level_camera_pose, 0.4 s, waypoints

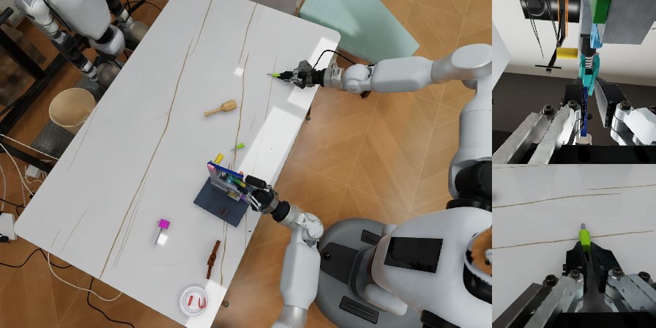R 138 1089 735, -88 39 29, 32 0 95, 12. L -29 892 243, -76 -48 43, -49 1 -87, 17. Camera 1100, 0 95 31, 100 0 0
R535772434412539529532500595012 L493723311424452543451501413017

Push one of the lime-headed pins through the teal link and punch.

R531758426406530514512491599000 L493723311424452543450501413000
